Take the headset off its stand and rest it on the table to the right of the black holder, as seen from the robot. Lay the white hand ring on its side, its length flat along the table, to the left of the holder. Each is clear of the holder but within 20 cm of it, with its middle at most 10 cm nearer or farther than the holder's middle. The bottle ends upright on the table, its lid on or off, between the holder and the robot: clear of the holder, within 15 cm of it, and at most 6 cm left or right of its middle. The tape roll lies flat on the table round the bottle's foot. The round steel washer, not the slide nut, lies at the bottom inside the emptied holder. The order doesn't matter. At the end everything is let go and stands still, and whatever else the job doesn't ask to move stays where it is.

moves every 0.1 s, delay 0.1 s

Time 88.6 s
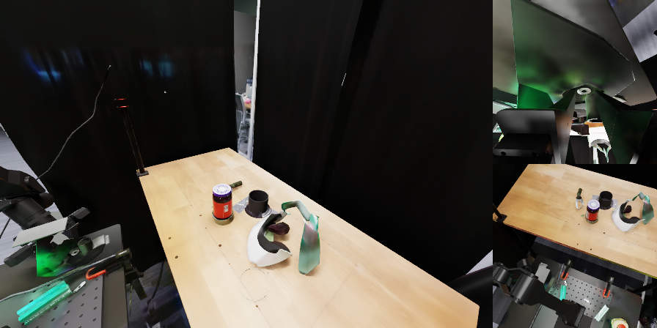C528 R371628334552585490521498598027

R500502499
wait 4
R501501500500500500495
R501501500500500500495
R500500500500500500490
R500500500500500499493
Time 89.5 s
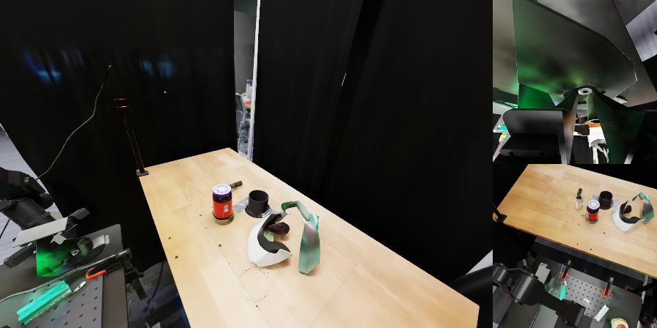C528 R371629334552585490521499598020

R500500500500500500494
hold
hold
hold
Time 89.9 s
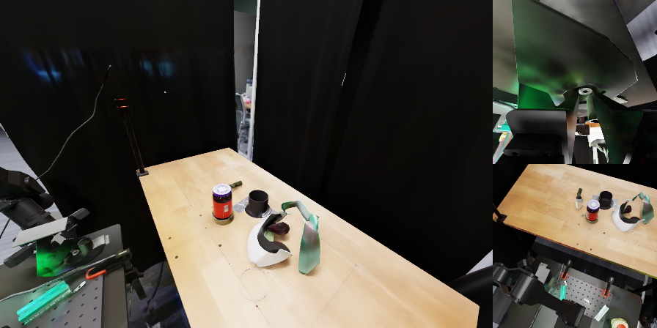C528 R371629334553584490521499598017

R500500500500500500507
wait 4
R500498500
R499496500
R497493501
R494490502
R493487502
R493487502
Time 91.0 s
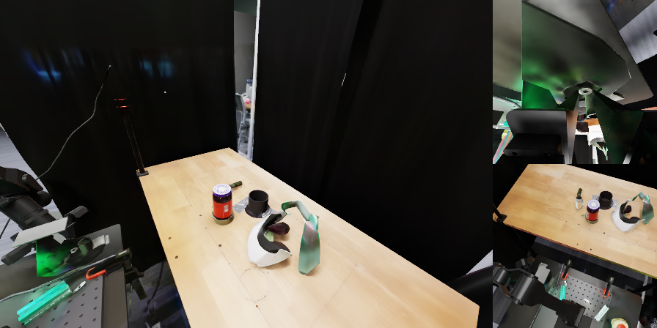C528 R370627334553584490520499598017

R494487503502501502500
R495488504504503504500
R496487507507505507500
R498487509508506508500
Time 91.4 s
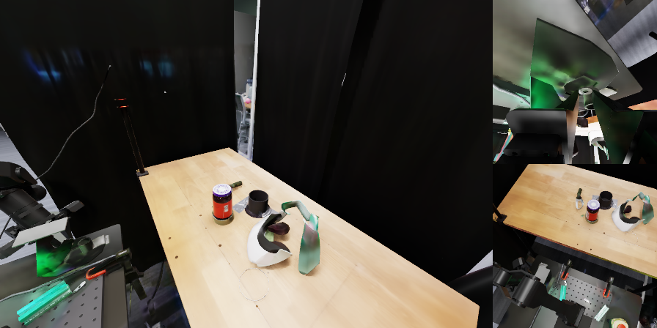C528 R367621336549587492523496597017

R499490506506505506500
R499491506506505506500
R498489507508506508500
R499489508508506508500
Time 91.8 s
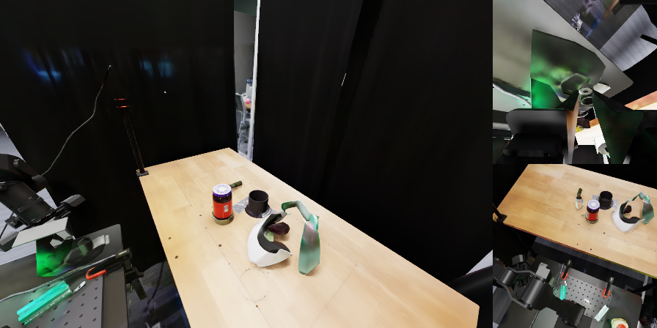C528 R367617338540591496531490595017

R499489508508506508500
R498487508508506508500
R498488508508505507500
R498489508508505507500
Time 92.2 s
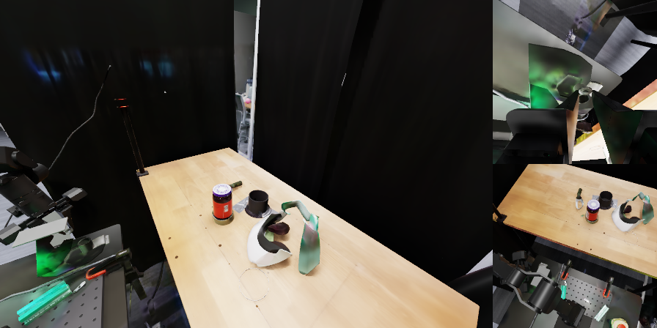C528 R366613341530595503541484590017

R498488508509506509500
R498488507508506508500
R499488508508506508500
R499488508508506508500
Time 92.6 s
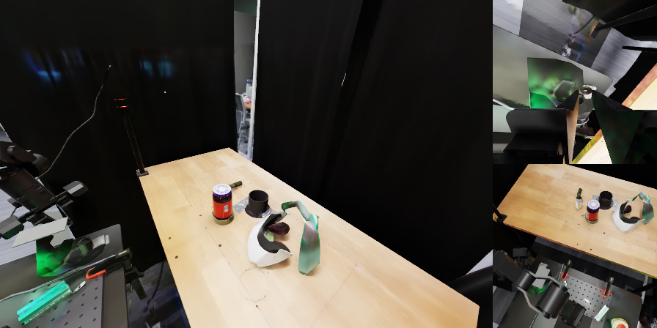C528 R365609345521597512549479584017

R499489506507505507500
R499491505505504505500
R499492505505504505500
R500495503503503503500
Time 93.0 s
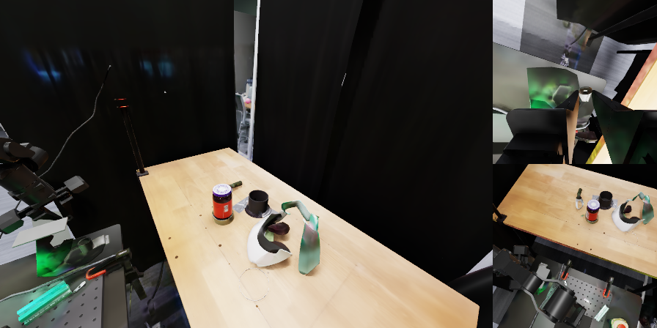C528 R364606347514597518556477580017

R500498501
hold
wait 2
R501498505501501501500
R505496517503506503500
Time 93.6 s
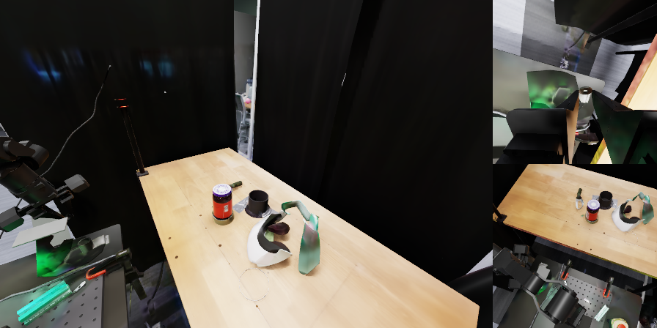C528 R364604348511597521559477577017

R513494533506512505500
R524491549509519507500
R537489562511524508500
R553487571513528509500
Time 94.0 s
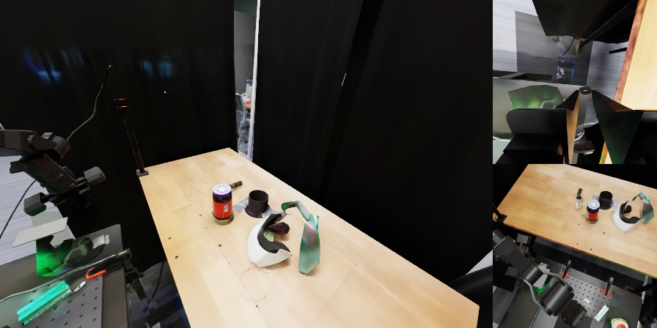C528 R371602364509596527575475562017

R571487575516531510500
R591486574518533510500
R609485567519534509500
R626485555521535508500
